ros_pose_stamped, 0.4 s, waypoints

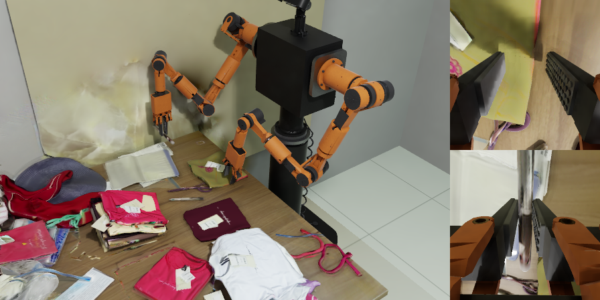R 390 -406 141, 1 0 -100, -100 -1 -1, 14. L 257 -74 37, 0 -28 -96, -1 96 -28, 41. Camera 1211 1300 1321, -46 -68 -56, -83 56 0
right_pose: {position: {x: 0.3904, y: -0.4056, z: 0.1406}, orientation: {x: -0.712, y: 0.702, z: -0.006, w: 0.003}}
right_gripper: {position: 0.0142}
left_pose: {position: {x: 0.2574, y: -0.0735, z: 0.0368}, orientation: {x: -0.004, y: 0.990, z: -0.141, w: 0.000}}
left_gripper: {position: 0.0411}

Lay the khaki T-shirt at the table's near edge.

right_pose: {position: {x: 0.3904, y: -0.4059, z: 0.1406}, orientation: {x: -0.712, y: 0.702, z: -0.006, w: 0.003}}
right_gripper: {position: 0.0000}
left_pose: {position: {x: 0.2572, y: -0.0689, z: 0.0696}, orientation: {x: -0.004, y: 0.990, z: -0.144, w: 0.000}}
left_gripper: {position: 0.0415}
